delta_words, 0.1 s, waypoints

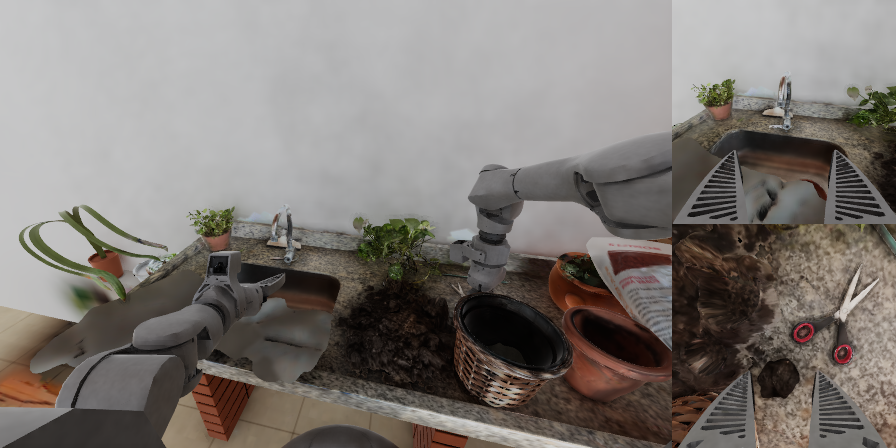R 394 572 550, 6 99 -8, 81 0 59, 81. L -190 422 525, 3 40 92, 100 -1 -2, 118. Base. Camera 608, 0 46 89, 100 -1 0

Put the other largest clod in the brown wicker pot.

R left 1 down 3 away 1 tipaway 0 close 43 L right 1 down 1 tipaway 0 close 1 B500500500
